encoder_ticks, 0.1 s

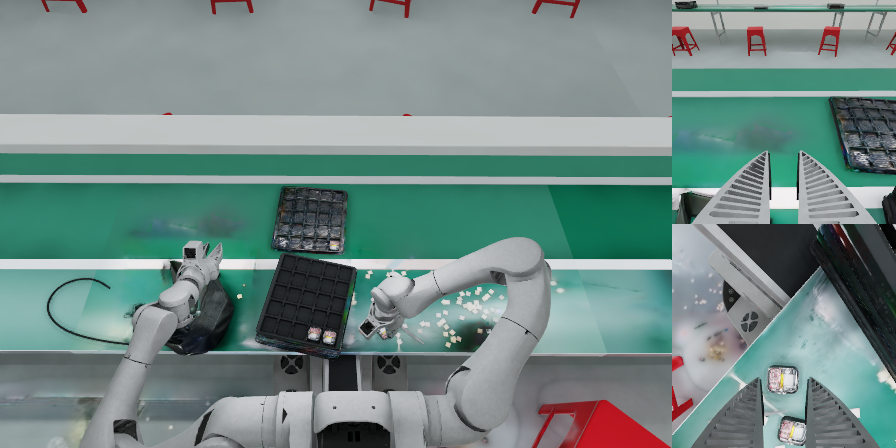R joints 26 -38 -134 -141 22 -50 43, 322 -131 52, 4 -6 -100, 74 67 -1, 51. L joints 120 60 -37 -128 -84 46 24, 545 414 194, 82 -1 -58, -1 -100 0, 30. Camera -94 34 1341, 54 -1 -84, -1 -100 1
2342,1616,520,441,2303,1477,2535,51,3411,2734,1627,597,1097,2567,2323,30

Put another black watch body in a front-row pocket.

2328,1620,523,445,2305,1456,2527,52,3411,2734,1627,597,1097,2567,2323,31
